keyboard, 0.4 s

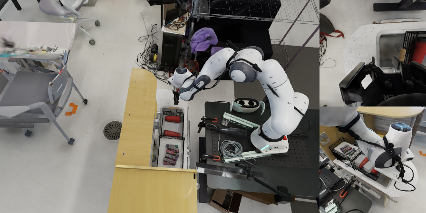R 118 1357 861, -3 100 -2, -10 -2 -99, 54. Camera 1469, 0 86 51, 100 0 0

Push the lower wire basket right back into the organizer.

> a5 f2 s44 k1
